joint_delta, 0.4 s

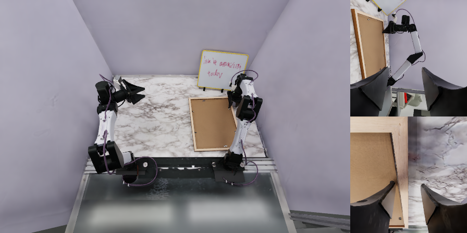R joints -13 140 124 -71 -1 -16, 441 -414 30, 6 1 -100, 4 -100 -1, 46. L joints 14 71 58 -1 66 -73, 328 214 326, 61 -78 -12, 2 -13 99, 59. Camera -187 38 959, 49 -1 -87, 0 -100 1

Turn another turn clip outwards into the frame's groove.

R514471439536506511501 L500500500500500500501
